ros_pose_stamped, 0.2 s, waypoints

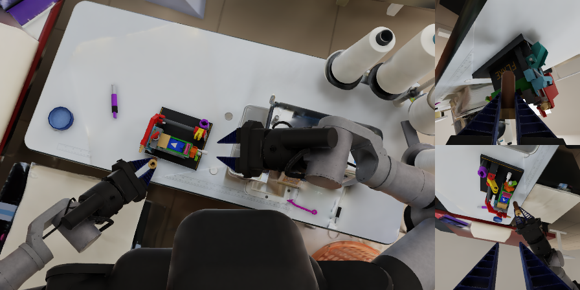R 293 -10 290, 14 64 -76, -99 4 -16, 33. L 287 188 96, 59 -50 -64, 80 50 34, 22. Camera 145 -1 1159, 18 0 -98, 0 -100 0
right_pose: {position: {x: 0.2934, y: -0.0104, z: 0.2897}, orientation: {x: -0.670, y: 0.656, z: 0.183, w: 0.297}}
right_gripper: {position: 0.0333}
left_pose: {position: {x: 0.2870, y: 0.1879, z: 0.0957}, orientation: {x: 0.496, y: 0.757, z: -0.052, w: 0.421}}
left_gripper: {position: 0.0222}

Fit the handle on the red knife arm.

right_pose: {position: {x: 0.2964, y: -0.0047, z: 0.2892}, orientation: {x: -0.741, y: 0.580, z: 0.154, w: 0.302}}
right_gripper: {position: 0.0332}
left_pose: {position: {x: 0.2880, y: 0.1716, z: 0.1170}, orientation: {x: 0.558, y: 0.697, z: -0.019, w: 0.451}}
left_gripper: {position: 0.0000}
